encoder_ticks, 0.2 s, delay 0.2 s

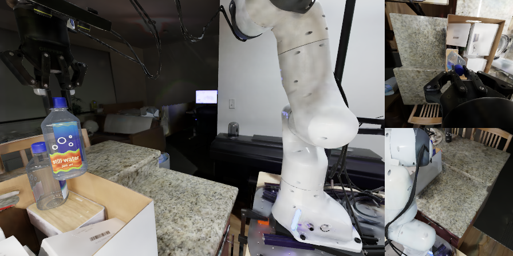R joints 11 13 26 -83 -5 96 37, 518 359 457, -2 3 -100, -4 100 3, 30. Camera 108 537 478, 43 -87 -24, -90 -44 -2
2178,2197,2349,1107,1997,3139,2466,30

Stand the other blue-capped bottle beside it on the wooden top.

2204,2238,2346,1161,1956,3126,2509,0
